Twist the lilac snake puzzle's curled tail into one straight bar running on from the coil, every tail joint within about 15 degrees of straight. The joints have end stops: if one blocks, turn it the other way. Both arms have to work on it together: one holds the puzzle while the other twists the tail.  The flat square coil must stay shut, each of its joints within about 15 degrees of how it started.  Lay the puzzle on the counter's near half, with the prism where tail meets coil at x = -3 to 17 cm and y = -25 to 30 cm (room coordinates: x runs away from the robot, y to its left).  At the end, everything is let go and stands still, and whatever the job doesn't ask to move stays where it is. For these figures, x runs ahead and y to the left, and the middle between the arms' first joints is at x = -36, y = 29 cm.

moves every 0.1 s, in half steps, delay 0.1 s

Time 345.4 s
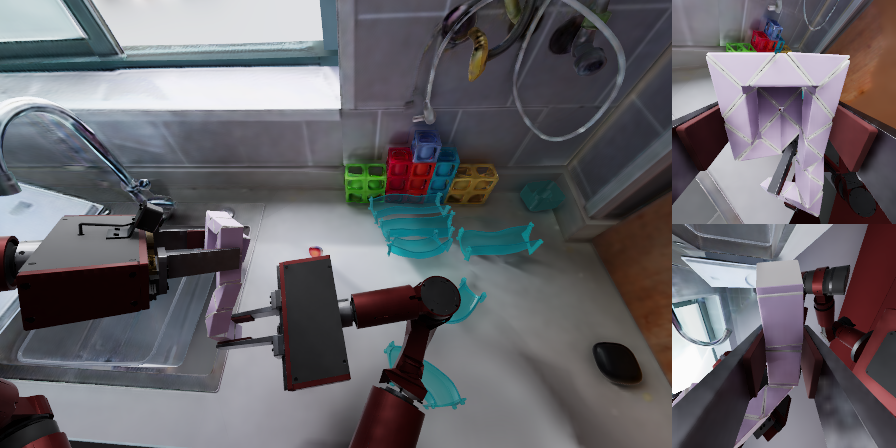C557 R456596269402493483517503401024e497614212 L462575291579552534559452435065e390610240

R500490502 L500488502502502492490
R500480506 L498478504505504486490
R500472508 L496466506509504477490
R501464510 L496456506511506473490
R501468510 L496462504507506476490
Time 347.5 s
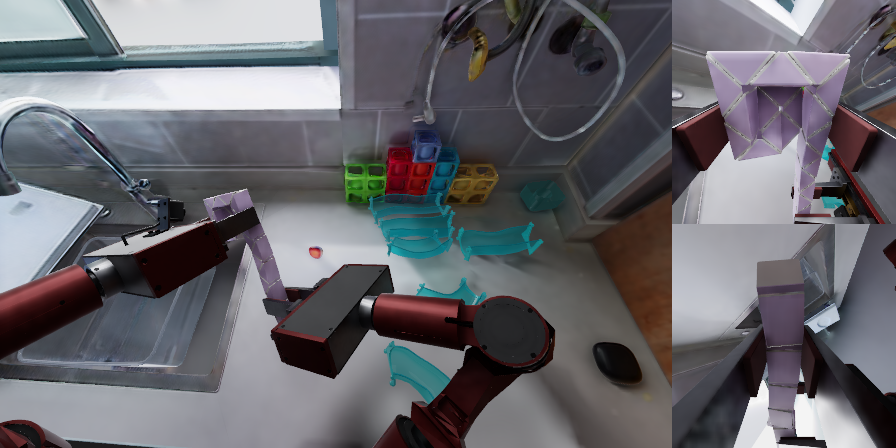C557 R470604283415547525451450429024e493611212 L460582306549547573584451475065e404618224

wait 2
R500500500500500500527
R500500500500500500527
R500500500500500500516
hold
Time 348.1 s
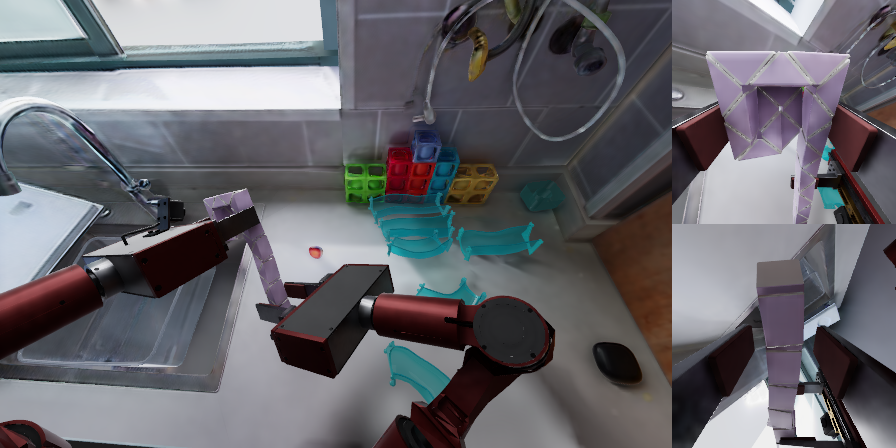C557 R470604283416547525451450429051e493611212 L460582306549547573584451475065e404618224

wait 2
R510496499
R518490497
R528486494
R536484494
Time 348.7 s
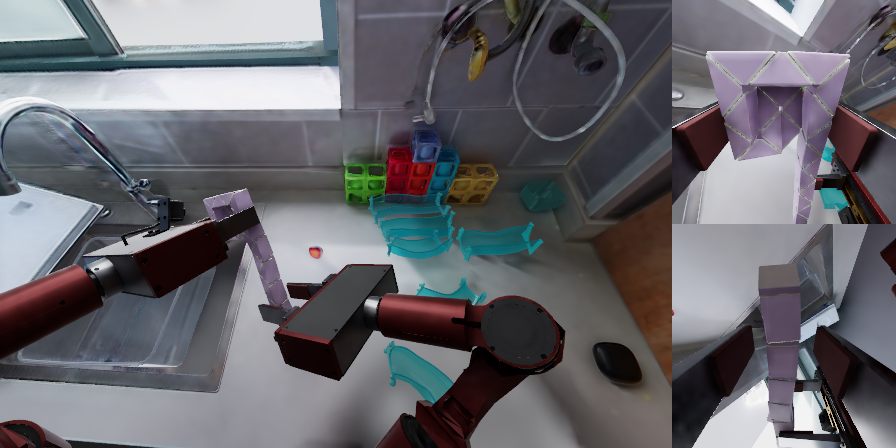C557 R473602282416548525451450429051e495611214 L460582306549547573584451475065e404617224

R546484495 L500500498498500500490
R554484497 L500500496496502502490
R560488503 L502502494494506504490
R565490508 L504504492492508506490
